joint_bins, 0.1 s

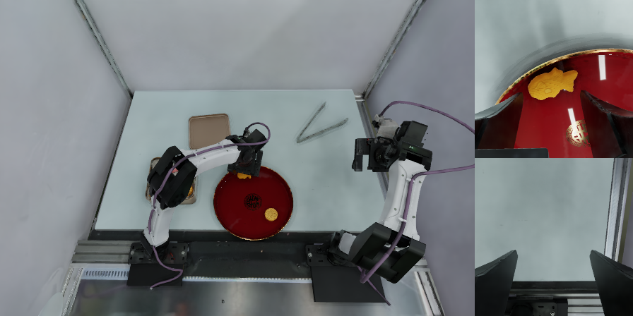R joints -28 69 67 -57 -15 -23, 254 -399 201, 56 0 -83, 1 -100 0, 85. L joints -47 119 87 -42 -11 -33, 308 7 39, 34 -7 -94, -20 -98 0, 68. Camera -169 6 959, 51 3 -86, 2 -100 -2

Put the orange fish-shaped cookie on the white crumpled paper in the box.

128 128 128 128 128 128 255 128 128 127 128 128 128 205
